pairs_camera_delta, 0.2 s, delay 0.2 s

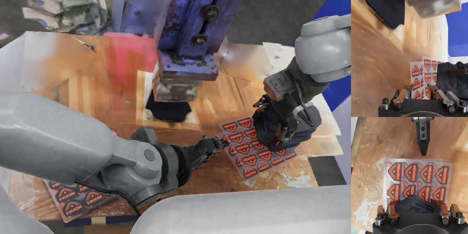R 203 39 843, -12 50 86, -49 -78 39, 61. L 103 68 822, 59 -9 80, 63 -57 -53, 31. Camera 714, 24 -54 -81

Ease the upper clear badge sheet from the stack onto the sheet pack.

R: position x=+0 y=+0 z=+0 grip=-1 | L: position x=+27 y=-2 z=+12 rotation rx=-0.4 ry=-0.3 rz=-0.4 grip=-1
